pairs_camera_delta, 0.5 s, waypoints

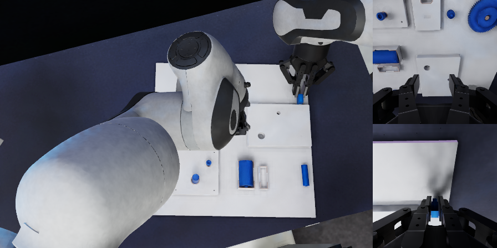R 279 -85 1019, -1 72 70, 100 3 -2, 11. L 126 -20 907, 37 27 89, 4 -96 28, 44. Camera 990, 0 -28 -96

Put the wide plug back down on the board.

R: position x=-5 y=-7 z=+2 rotation rx=+0.2 ry=-1.1 rz=-1.0 grip=-11 | L: position x=+1 y=-2 z=+2 rotation rx=+0.1 ry=+0.1 rz=-0.1 grip=+1
